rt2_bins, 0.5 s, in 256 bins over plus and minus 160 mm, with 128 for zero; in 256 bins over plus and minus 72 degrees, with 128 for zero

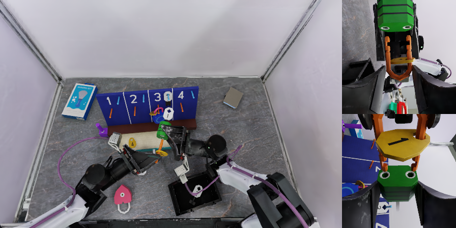R 324 -10 228, 16 98 8, -11 -6 99, 58. L 236 20 223, 58 -81 3, -13 -5 99, 46. Camera 56 -23 877, 47 -2 -88, -2 -100 1

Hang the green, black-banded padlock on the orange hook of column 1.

0 127 128 129 128 127 129 206 128 128 128 128 128 128 255
